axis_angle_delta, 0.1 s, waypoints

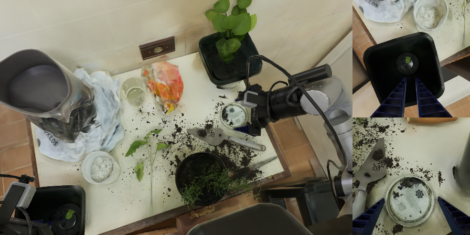R 395 -251 18, 28 58 -77, 90 -43 1, 102. L 238 332 195, 24 -13 -96, -47 -88 0, 20. Camera 179 33 840, 31 -10 -95, -31 -95 0

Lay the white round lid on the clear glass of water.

right position: -0.1 0.3 -0.5; rotation: 0.48 0.82 0.32 0.5; gripper: 10.3
left position: 0.0 0.0 0.0; rotation: -0.03 -0.27 0.96 0.3; gripper: 2.1
